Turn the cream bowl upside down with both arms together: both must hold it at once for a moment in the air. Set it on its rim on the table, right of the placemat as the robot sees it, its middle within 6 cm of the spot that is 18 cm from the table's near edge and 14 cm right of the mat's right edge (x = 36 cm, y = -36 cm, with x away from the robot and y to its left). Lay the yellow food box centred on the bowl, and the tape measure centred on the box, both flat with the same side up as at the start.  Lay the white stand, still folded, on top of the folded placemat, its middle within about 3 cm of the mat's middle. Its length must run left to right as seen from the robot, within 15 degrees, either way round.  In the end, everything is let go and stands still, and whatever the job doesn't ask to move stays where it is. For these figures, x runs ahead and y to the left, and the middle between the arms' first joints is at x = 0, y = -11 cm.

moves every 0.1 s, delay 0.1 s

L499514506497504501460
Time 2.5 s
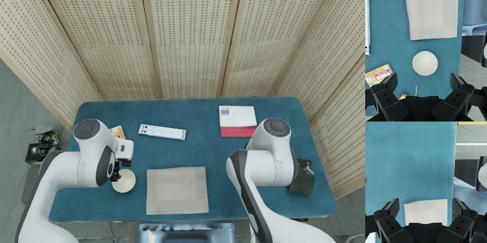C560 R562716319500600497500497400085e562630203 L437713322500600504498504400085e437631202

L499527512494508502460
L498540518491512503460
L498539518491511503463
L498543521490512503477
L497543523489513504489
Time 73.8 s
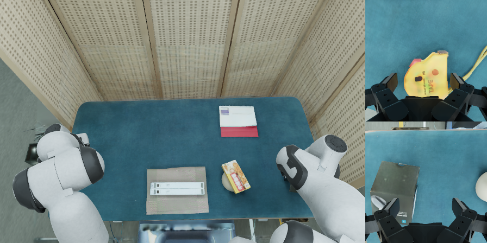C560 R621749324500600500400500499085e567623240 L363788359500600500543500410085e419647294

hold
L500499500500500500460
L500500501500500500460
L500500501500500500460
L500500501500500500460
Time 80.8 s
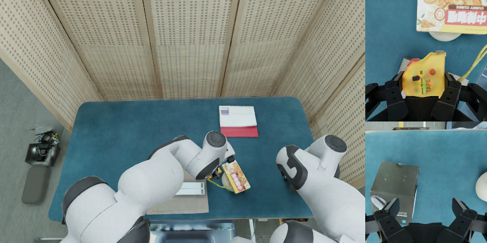C560 R621749324500600500400500499085e567623240 L533758332503600499541498409059e460630264

L541504506501498503490
L544506505501498503490
L545507505501498503490
L549508505502498503490
L542508506502498503490
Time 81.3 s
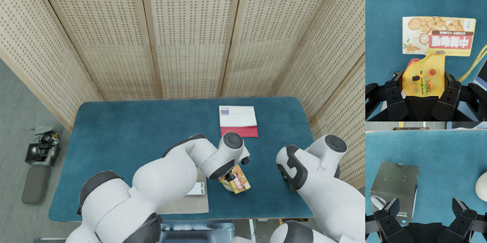C560 R621749324500600500400500499085e567623240 L546758330503600498541498409059e465634268

L539511506502497503490
L534513507502497503490
L530514507502497503490
L525513508502498503490
L519514508502498503490
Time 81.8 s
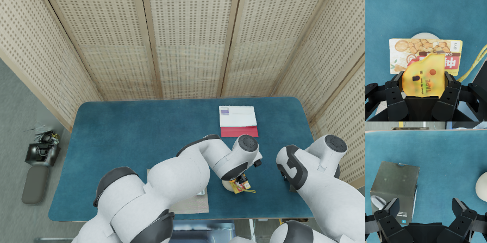C560 R621749324500600500400500499085e567623240 L558760328503600498541497409059e472638271

L513515509502498503490
L509515509503498503490
L507515509503497503490
L507512509503497502490
L507512509503498502490
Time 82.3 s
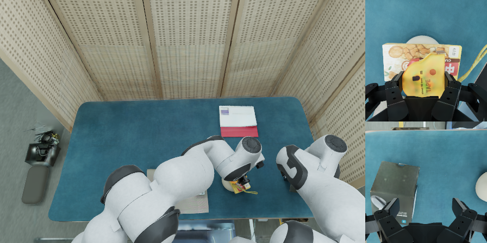C560 R621749324500600500400500499085e567623240 L561764327501600497541497409059e474641273

L508512510504498501490
L508513510504498501490
L508511510504498501490
L508509510504498501490
L508507510504498501490
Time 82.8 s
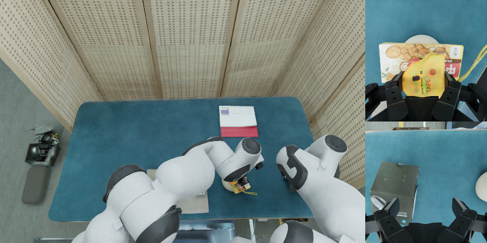C560 R621749324500600500400500499085e567623240 L561767327501600497541497409059e475642274

L508505511504498501490
L508505511504498501490
L508505511504498501490
L507505509503498501490
L505505506
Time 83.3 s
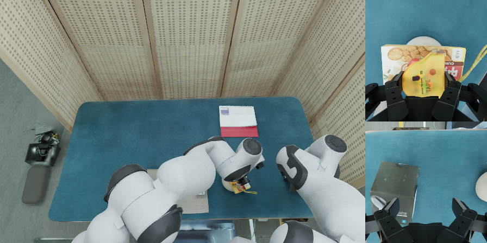C560 R621749324500600500400500499085e567623240 L561767328500600499541499409059e476642274

L503503504
L501501502
hold
L498499500
L498499499
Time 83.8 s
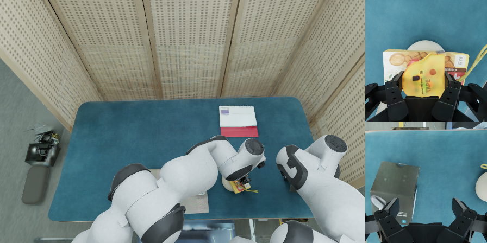C560 R621749324500600500400500499085e567623240 L563768330500600500542500409059e478644275

L498499499
L498499499
L498499499
L498499499
L498499499
L498499499
L498499499500500500526
L498499499500500500526
L498499499500500500526
L498498499500500500519
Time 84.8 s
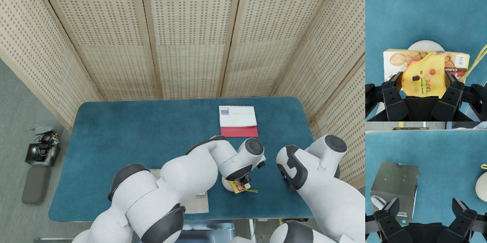C560 R621749324500600500400500499085e567623240 L563768330500600500542500409071e477644275

L498485499500500500508
L498472499
L498454498
L497441497
L498441496
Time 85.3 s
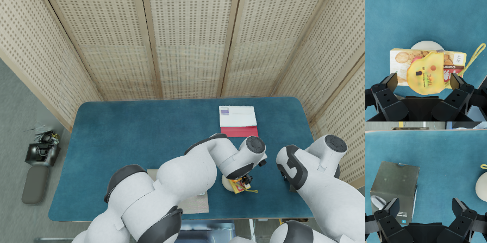C560 R621749324500600500400500499085e567623240 L563759331500600502542502409085e475641272

L500447495
L501467494497500499500
L502486494496500499500
L502499493495500499500
L502505493495500499500
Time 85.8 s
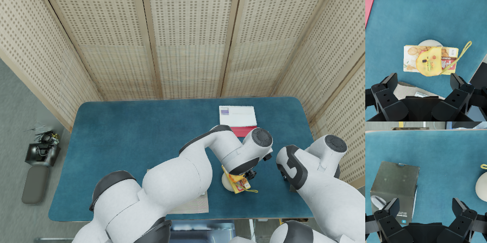C560 R621749324500600500400500499085e567623240 L562744331499600505542505410085e470636267

L503505493495500499500
L503505494495500499500
L503505495496500499500
L502504498497501499500
L502502500
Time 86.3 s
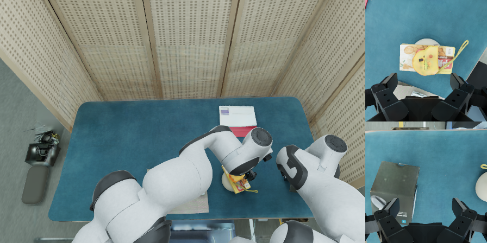C560 R621749324500600500400500499085e567623240 L562745329500600502543502410085e470636268

L502501502
L502499502
L502498501
L503498501
L502499500
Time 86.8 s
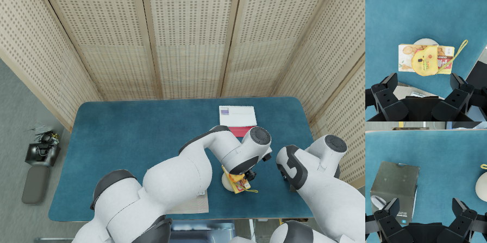C560 R621749324500600500400500499085e567623240 L562746330500600500542500409085e470636268

hold
hold
hold
hold
hold
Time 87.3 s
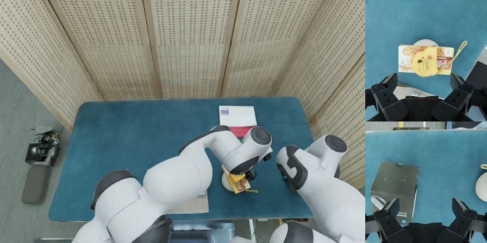C560 R621749324500600500400500499085e567623240 L563746330500600500542500409085e470636268

hold
hold
hold
hold
hold
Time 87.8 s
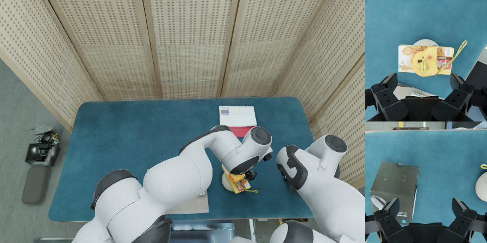C560 R621749324500600500400500499085e567623240 L563746330500600500542500409085e471636268

hold
hold
hold
hold
hold
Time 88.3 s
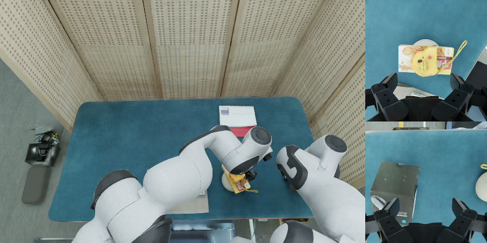C560 R621749324500600500400500499085e567623240 L563746330500600500542500409085e471636268

done
